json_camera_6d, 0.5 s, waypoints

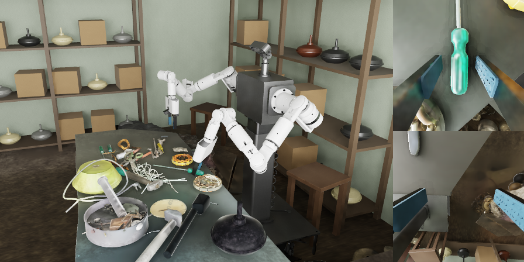R -156 -40 2363, 0 95 32, -37 -29 88, 94. L -1 194 1801, -31 84 45, 42 -31 85, 46. Camera 821, 0 -94 -34
{"right": {"position": [-0.156, -0.040, 2.363], "rotation": [-0.929, 0.114, -0.353, -0.370, -0.294, 0.881], "gripper": 0.094}, "left": {"position": [-0.001, 0.194, 1.801], "rotation": [-0.854, -0.453, 0.255, 0.418, -0.308, 0.855], "gripper": 0.046}}

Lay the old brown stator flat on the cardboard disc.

{"right": {"position": [-0.156, -0.040, 2.363], "rotation": [-0.928, 0.115, -0.353, -0.372, -0.295, 0.880], "gripper": 0.094}, "left": {"position": [-0.015, 0.154, 1.732], "rotation": [-0.851, -0.382, 0.362, 0.466, -0.230, 0.854], "gripper": 0.045}}
